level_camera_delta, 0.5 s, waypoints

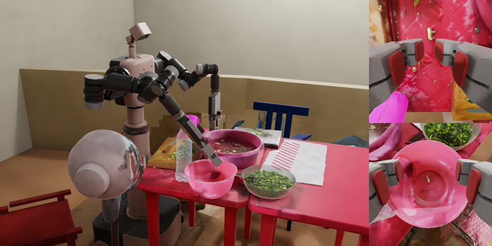R 124 671 1385, 55 81 20, 34 0 -94, 106. L 184 802 1978, 1 100 -3, -34 -2 -94, 28. Camera 844, 0 34 94, 100 0 0

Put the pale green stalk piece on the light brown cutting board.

R499502499501500499499 L502512497501502500499
